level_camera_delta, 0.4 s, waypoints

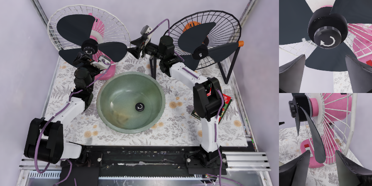R -50 667 664, -91 -9 42, 42 -12 90, 46. L -264 690 606, 0 -3 100, 62 78 3, 74. Camera 966, -1 86 51, 100 1 0

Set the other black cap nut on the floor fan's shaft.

R511530441473505463523 L502480465501513442481
